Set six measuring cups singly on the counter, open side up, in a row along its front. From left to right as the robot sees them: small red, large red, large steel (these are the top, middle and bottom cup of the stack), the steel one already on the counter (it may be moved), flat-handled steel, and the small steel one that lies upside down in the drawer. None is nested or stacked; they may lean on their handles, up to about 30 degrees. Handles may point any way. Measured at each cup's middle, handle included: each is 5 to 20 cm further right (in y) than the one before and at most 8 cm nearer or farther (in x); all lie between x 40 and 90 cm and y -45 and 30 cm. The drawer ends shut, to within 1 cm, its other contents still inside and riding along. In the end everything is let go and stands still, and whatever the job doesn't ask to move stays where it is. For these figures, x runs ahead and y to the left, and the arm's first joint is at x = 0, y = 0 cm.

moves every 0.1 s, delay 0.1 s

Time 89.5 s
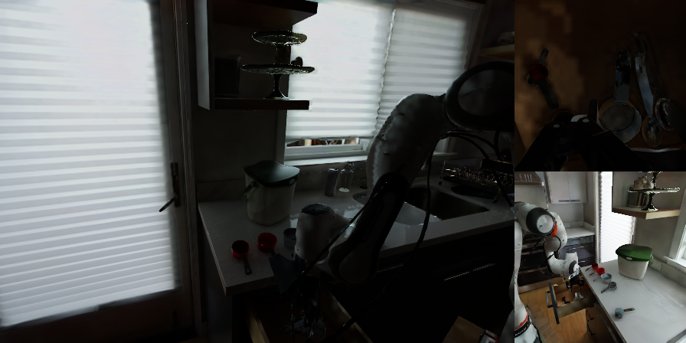C517 R539656396499600500480500598069e603500369

R502500500
hold
R500498501
R499498501
R499498501
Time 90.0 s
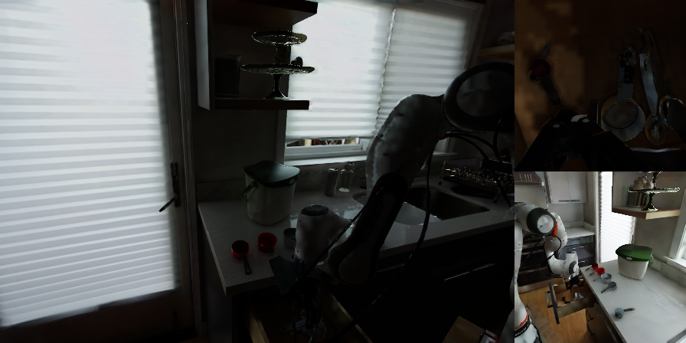C517 R540657395501600499480501598069e602500369

hold
hold
hold
hold
R500511499500500500464
R499523499500501500464
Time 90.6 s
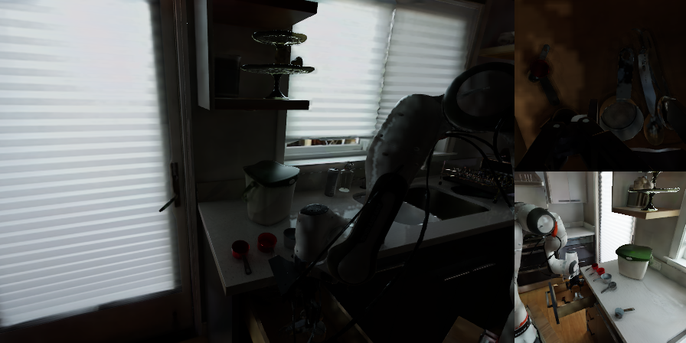C517 R539657396501600500479501598067e602500370

R498533499500501501467
R495540499500501502477e467524513
R493538499500502503487e466524510
R492534498
R492523499
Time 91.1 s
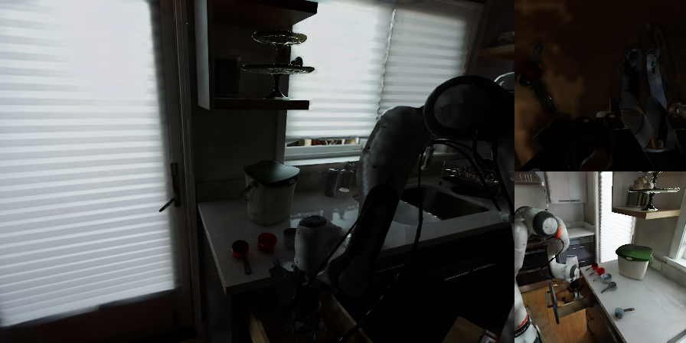C517 R540665395502600500480501598032e596504372

R493514501
R495508502
R496505502500501503500
R496504500
R497504499
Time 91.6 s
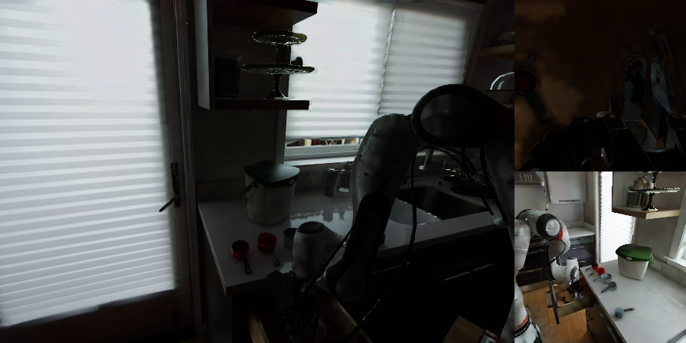C517 R539669396502600500480500598032e592507372

R499504499
R500503499
hold
hold
hold
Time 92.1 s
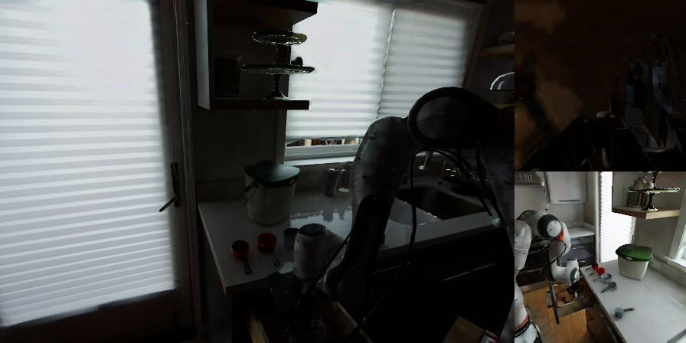C517 R539670395500600499480500598032e591508373

hold
hold
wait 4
R500499500500500500468
R500499500500500500468
R500499500500500500471
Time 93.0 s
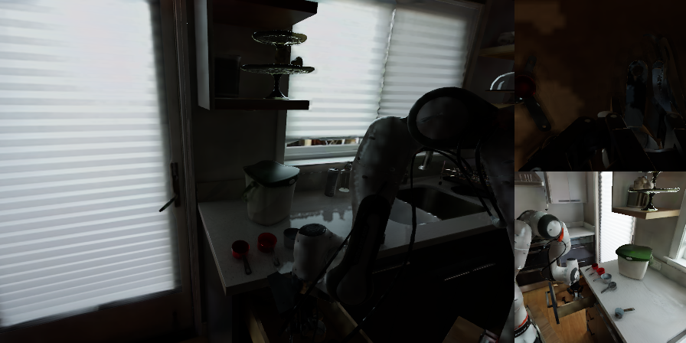C517 R539670395500600500480500598025e591508373

R500499500500500500481e495498491
R500499500500500500483e493498489
R500499500500500500483
R501484499500499499483
R502470499
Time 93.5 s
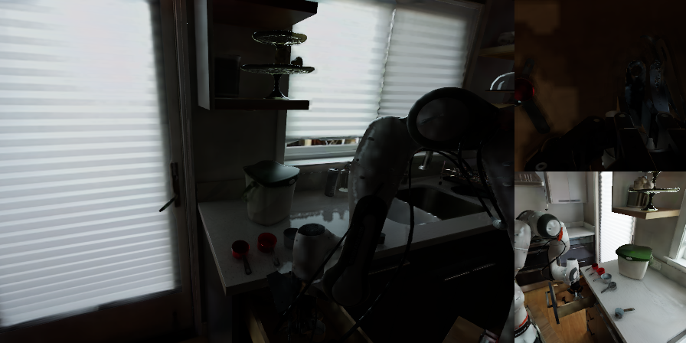C517 R538670395500600500481500598018e590507371

R507446504500490499490
R514426506500482499490
R522413510500474498490
R530408513500468498490
R533409513500465497490
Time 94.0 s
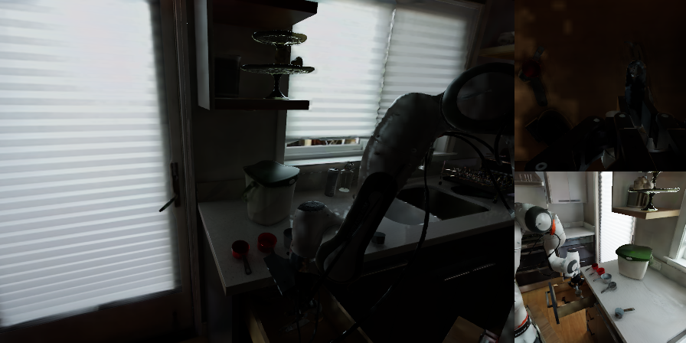C517 R536652399498600500464499593018e601498364

R534412511500463497490
R535421514500463498490
R537430518499463498490
R544446529499463498490
R548459538498463499490
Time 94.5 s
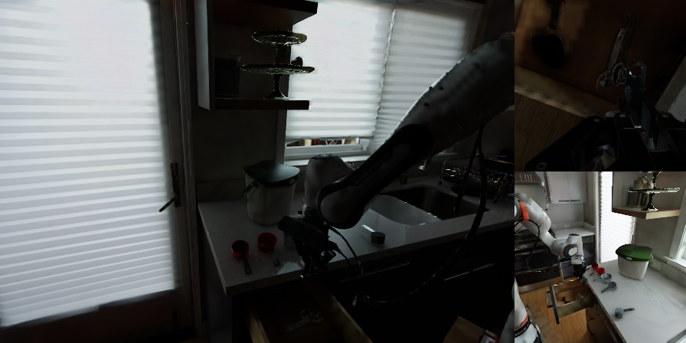C517 R544622408500600502427499568018e617488344

R552474548498463499490
R553483554497462499490
R553492557496462499490
R553496559496462498490
R553504560497462498490
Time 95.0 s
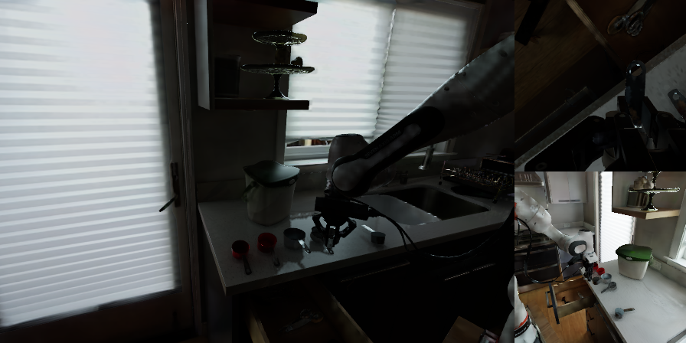C517 R564613428499600503404498528018e623487342

R553511561497462498490
R553517560497462498490
R552520561497462498490
R542528554497468498490
R532534547498475498490
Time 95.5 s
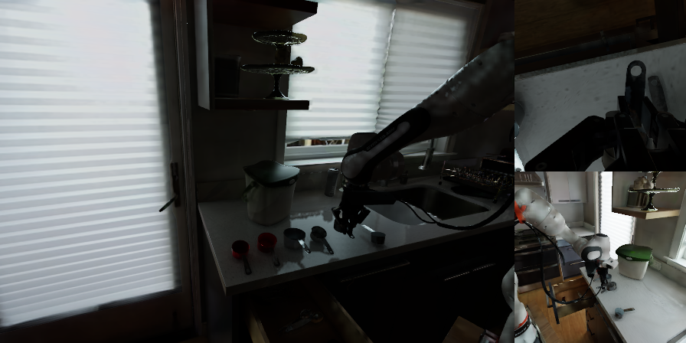C517 R584615449499600502402500482018e623489353

R517540536498483499490
R507542527499489499490
R502538520499494500490
R501531516500496500490
R501520512
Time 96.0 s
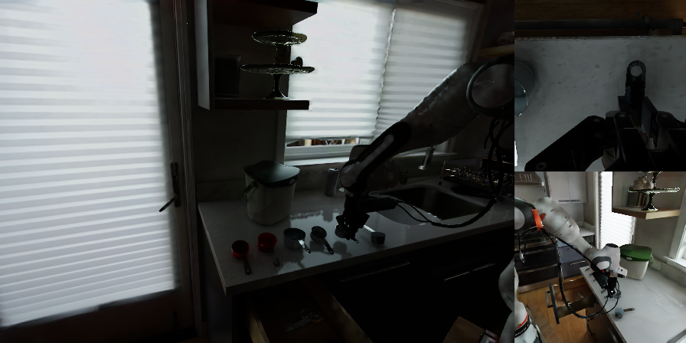C517 R590628459501600500406501466018e620493366

R502511510
R502505508
R502502507
R502502507
R503502506
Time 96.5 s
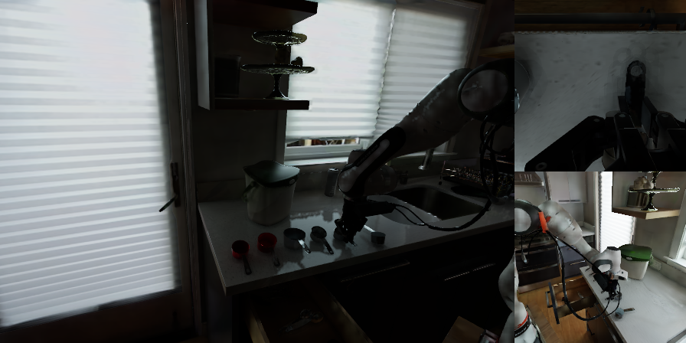C517 R590631460501600500406501465018e619495369

R502503505
R501503503
R499503502
R498501500
R498500500
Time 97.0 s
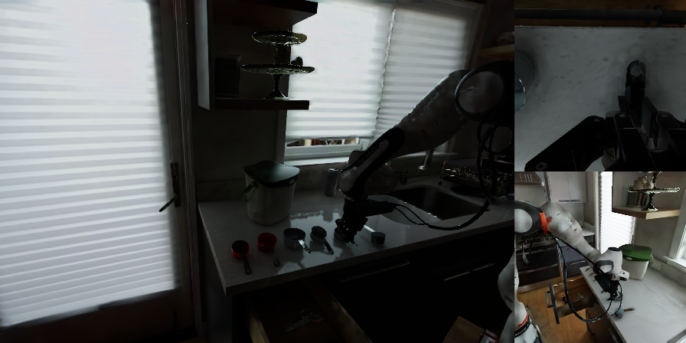C517 R591631462501600500407501464018e619496371

hold
hold
hold
hold
R500500499499501500517
R500500499499501500517
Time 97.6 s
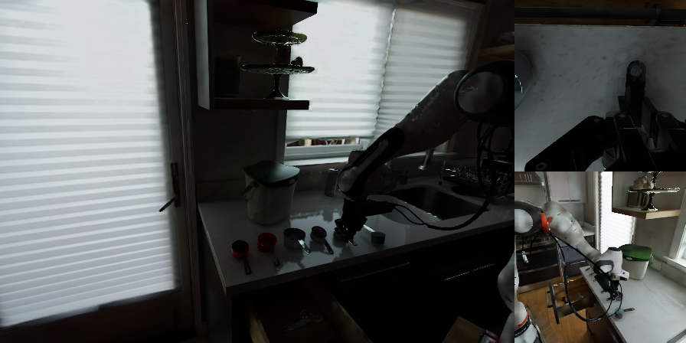C517 R590632462500600500407501464018e619496371

R500500499499501500517
R500500499499501500509
R501486492
R502472486
R495469461498499499500
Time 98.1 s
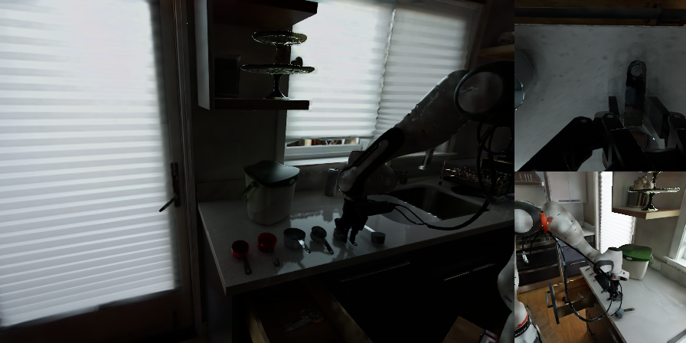C517 R591631462500600500407501464035e619495370

R488468437496498498500
R481479415495497498500
R478489402495496497500
R478496398495496496500
R479499397495496496500
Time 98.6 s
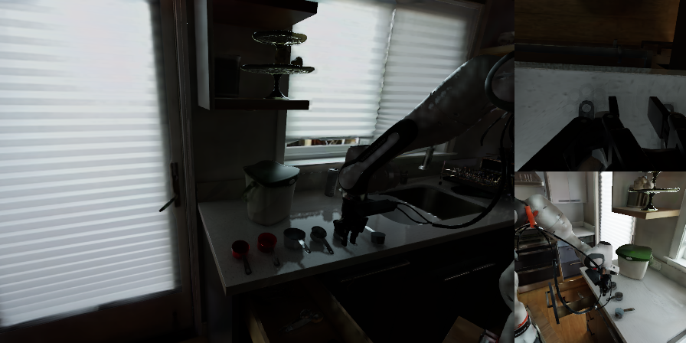C517 R583625443502600495409500459035e621490358

R480500399495497496500
R480500401495497497500
R481499403495497497500
R481499404495497497500
R482499405495497497500
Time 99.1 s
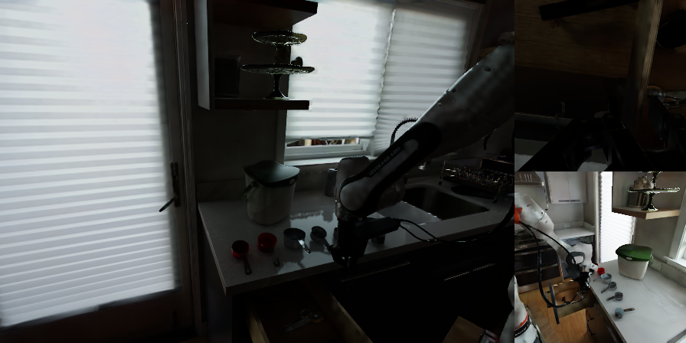C517 R573628409507599488412500453035e622487343

R482500406495498497500
R482501408496498496500
R483501409496497496500
R483502410497497497500
R483503411497498497500
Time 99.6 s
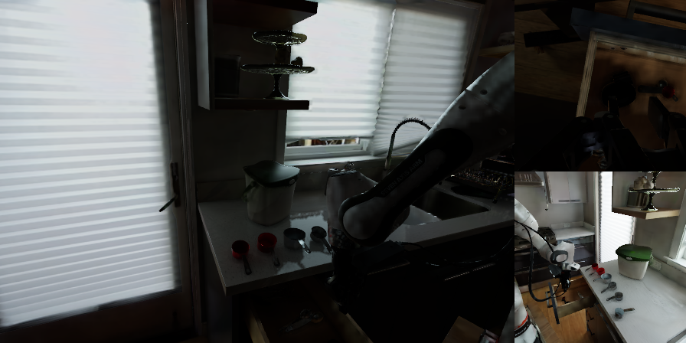C517 R562631376511598481415500447035e624487333

R485505412499499498500
R485507414
R486510419503501501500
R486513426505502502500e502501483
R491526445506504503500
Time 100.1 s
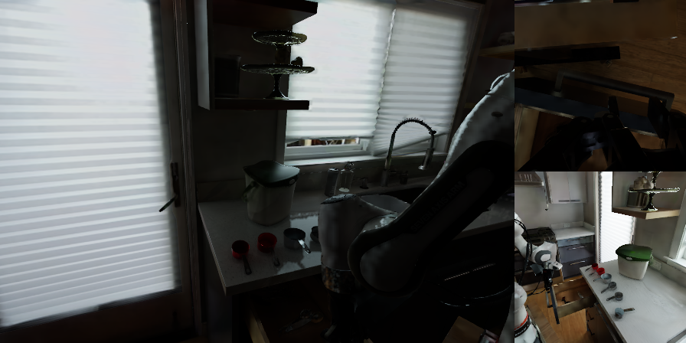C517 R553634343514597479417500444035e623487329

R495538462506505503500
R499555481506507503500
R501567491504508502500
R502565497503507501500
R502558499501506500500
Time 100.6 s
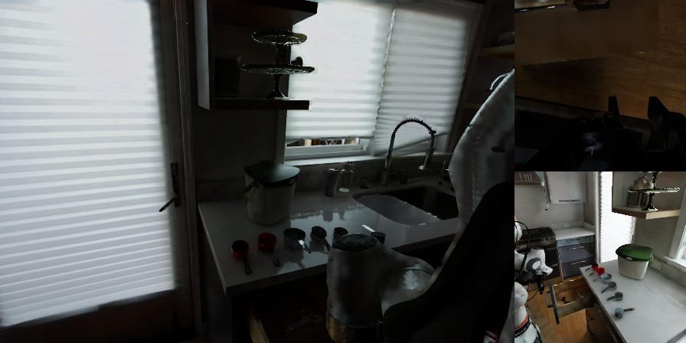C517 R550647332508599488415500447035e613489333

R498541509502505501500
R493526518504504502500
R489513522506503503500
R488504524506503503500
R485500531508502504500
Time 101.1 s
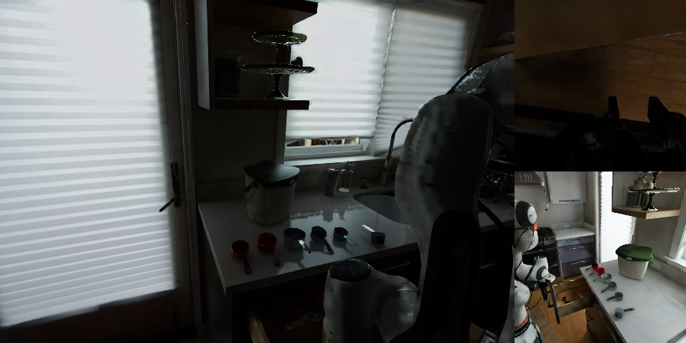C517 R549661336506599491413501451035e595495345

R483498539509502505500
R480498549510502506500
R477498557511503507500
R475498562512503507500
R474498564513503507500
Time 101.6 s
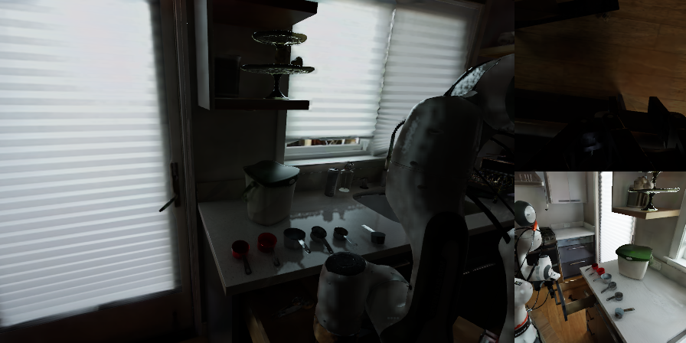C517 R543661351501600501412501453035e593496344

R474499563513502507500
R473499562513502506500
R473500562513502506500
R473500563513502506500
R472500564514501507500
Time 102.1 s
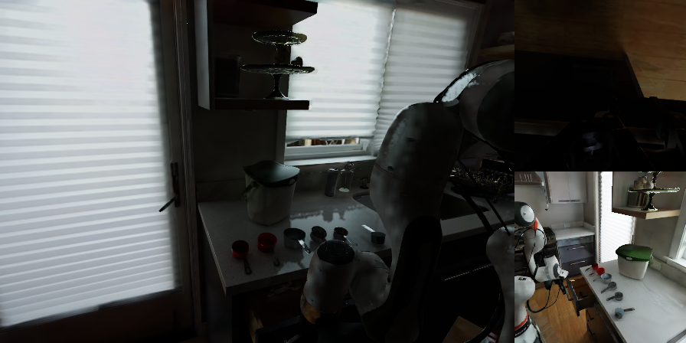C517 R535660373494599516410501456035e586500341

R472500565514501507500
R472499564513501506500
R473499562511501505500
R475499558509501504500
R476498554507500504500
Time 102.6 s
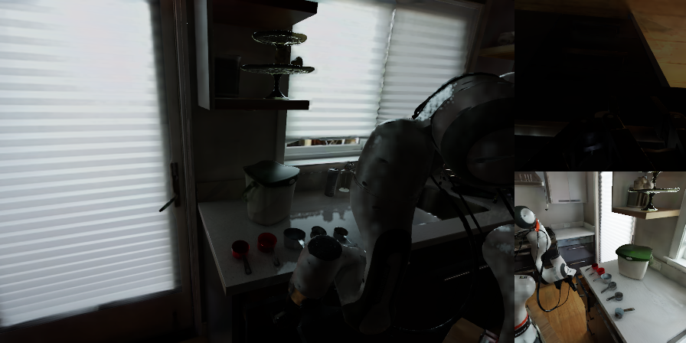C517 R527661394488595529409501458035e577507339

R479498547505500503500
R481497542504499503500
R485497533502498502500
R487497526502497501500
R490497519501497501500
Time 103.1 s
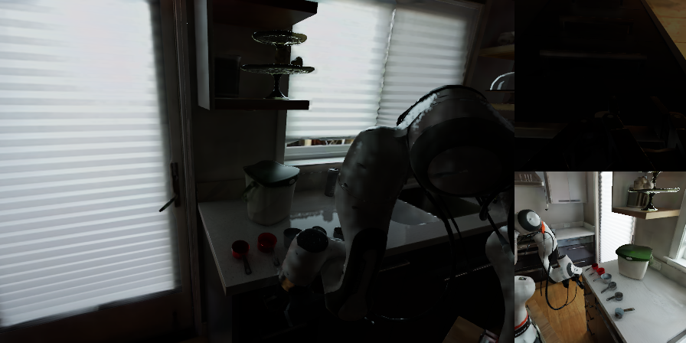C517 R522661408486593534408501460035e573511343

R492496514
R493496510
R495496507
R495495507
R495495507
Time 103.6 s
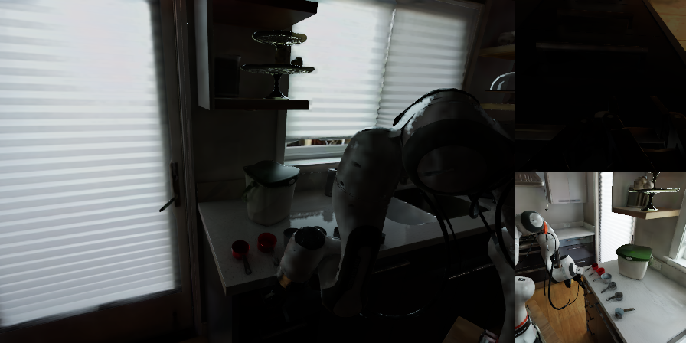C517 R520661410486593533408500460035e572512346

R495495507
R495495507
R495494507
R495494508
R500492495501499501540
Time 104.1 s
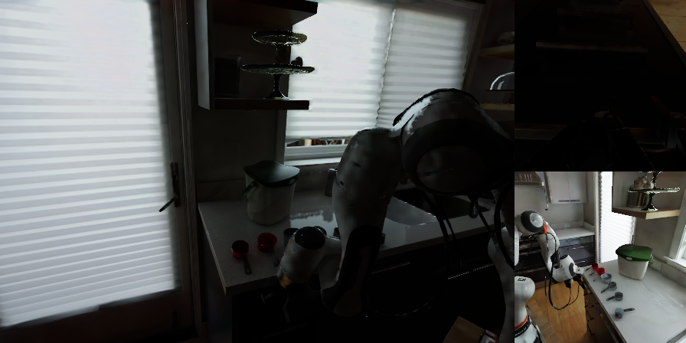C517 R520662410486593533409501459035e572512346

R504490482501499501540
R510478467501499501540
R518468452501500501540
R521463448499502501532
R522462448497503501522
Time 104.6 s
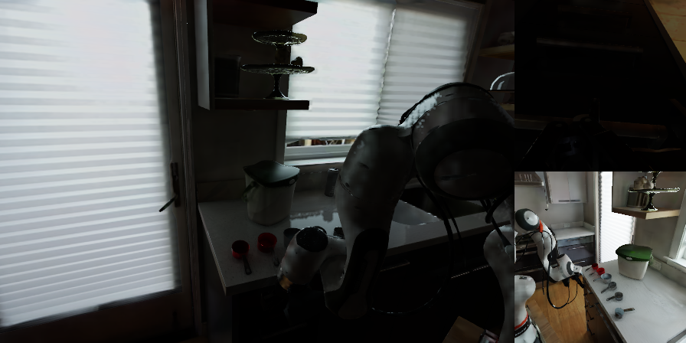C517 R520657406485592536411503455071e574510340

R522473460496504501513
R522484472496504500500
R520493481496505500500
R518497485496504499500
R515498486496504499500
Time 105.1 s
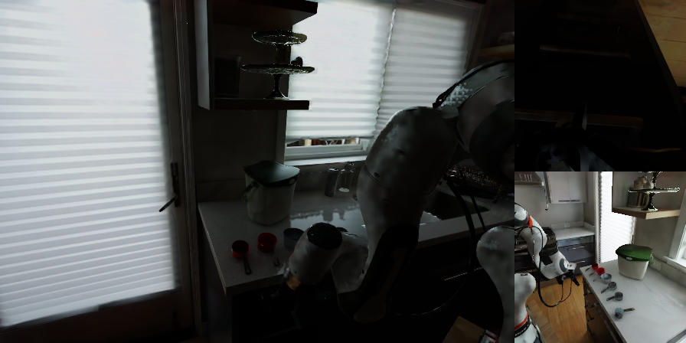C517 R522649398483592537411501455089e581503331

R513498486496504499500
R510497487497503500500
R507497490498502500500
R504498494
R501499498
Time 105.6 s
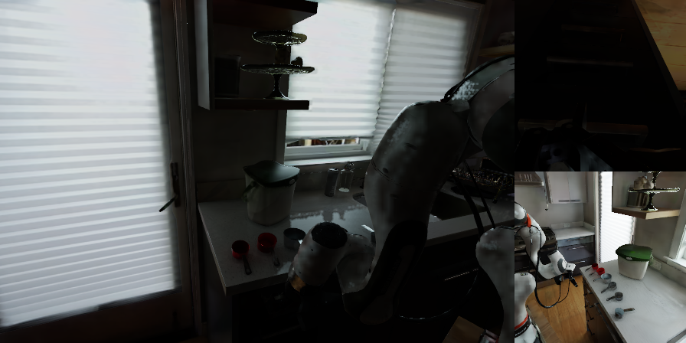C517 R526649395485593534409501458089e584501331

hold
R498501503
R498501503
R498501503
R498501503
R498501503
R498501503
R498501503
R498501503
R498501503
R498501503
R499502502
R500502502
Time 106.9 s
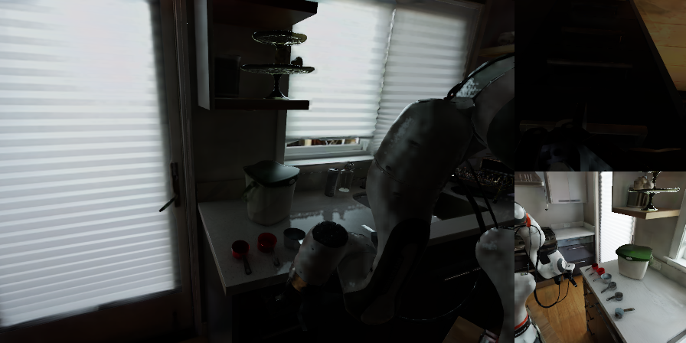C517 R526648394485593534409501458089e585501331

hold
hold
hold
hold
hold
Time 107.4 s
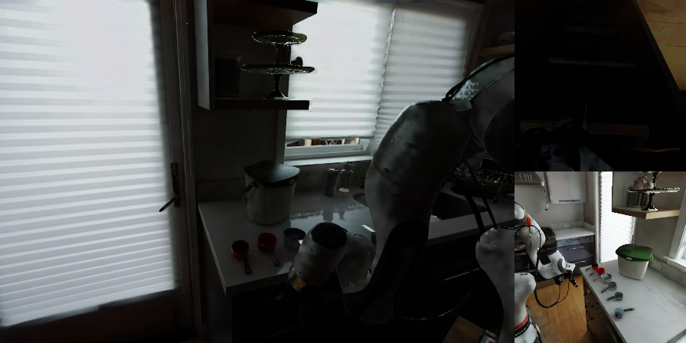C517 R526649395485593535409502458089e584501331

hold
hold
hold
hold
hold
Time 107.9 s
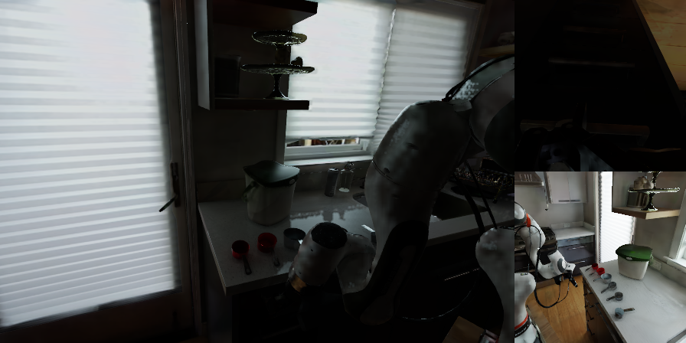C517 R526649395485593535409501458089e584501331

hold
hold
hold
hold
hold
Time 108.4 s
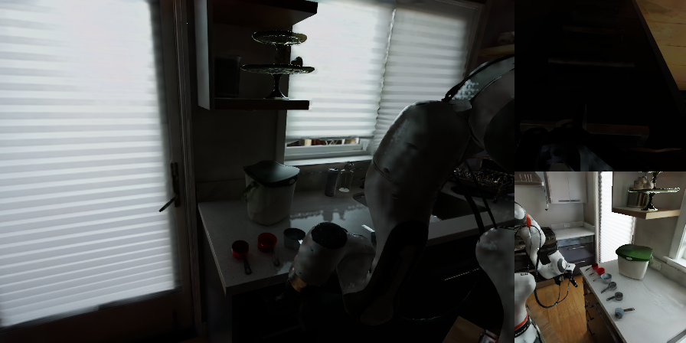C517 R526649395485593535409501458089e584501331

done
